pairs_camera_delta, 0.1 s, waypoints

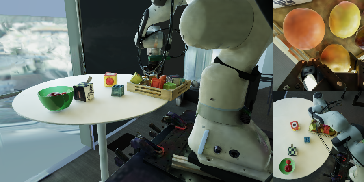R 114 -76 1179, 0 95 31, -98 7 -21, 62. Camera 325, 0 -95 -31

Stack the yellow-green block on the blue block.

position x=+0 y=-10 z=-3 rotation rx=+1.5 ry=-4.0 rz=+0.1
